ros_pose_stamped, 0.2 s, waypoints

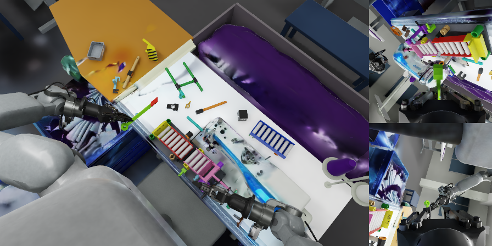R 228 5 251, -35 93 -14, -30 4 95, 23. L 218 351 209, 58 -75 -33, 46 63 -62, 8. Camera 137 -34 1086, 24 25 -94, 73 -69 0
right_pose: {position: {x: 0.2278, y: 0.0048, z: 0.2513}, orientation: {x: 0.235, y: -0.719, z: -0.653, w: 0.031}}
right_gripper: {position: 0.0235}
left_pose: {position: {x: 0.2179, y: 0.3513, z: 0.2088}, orientation: {x: 0.080, y: 0.811, z: -0.422, w: 0.398}}
left_gripper: {position: 0.0076}

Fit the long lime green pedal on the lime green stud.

right_pose: {position: {x: 0.2359, y: 0.0311, z: 0.2490}, orientation: {x: 0.369, y: -0.689, z: -0.624, w: 0.010}}
right_gripper: {position: 0.0240}
left_pose: {position: {x: 0.1981, y: 0.2915, z: 0.2164}, orientation: {x: 0.086, y: 0.773, z: -0.483, w: 0.402}}
left_gripper: {position: 0.0000}
